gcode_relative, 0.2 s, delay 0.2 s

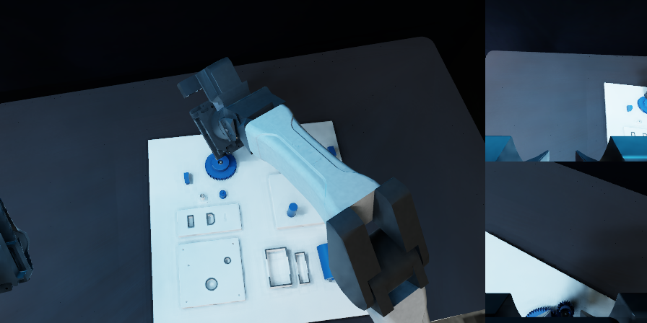R 526 -60 30, 47 19 -86, 36 -93 0, 35. L 340 247 251, 77 1 -63, 1 -100 -1, 31. Camera 152 -4 769, 41 -10 -91, -23 -97 0

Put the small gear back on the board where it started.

T1 G91 G1 X0.8 Y0.1 Z0.2 A0.0 B0.0 C0.0 S34.9
T2 G91 G1 X0.0 Y0.0 Z0.0 A0.0 B0.0 C0.0 S31.2
